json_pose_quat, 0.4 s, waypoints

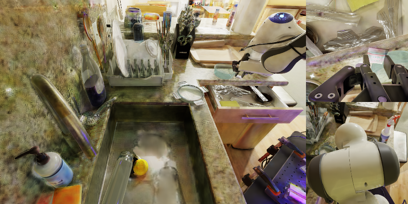R 537 -198 225, 23 -32 -92, 82 58 0, 30. Camera 255 618 665, 58 -44 -68, -59 -81 3
{"arm": {"position": [0.537, -0.198, 0.225], "rotation": [0.179, 0.451, 0.869, -0.094], "gripper": 0.030}}

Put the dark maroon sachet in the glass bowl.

{"arm": {"position": [0.607, -0.217, 0.246], "rotation": [0.175, 0.449, 0.871, -0.092], "gripper": 0.000}}
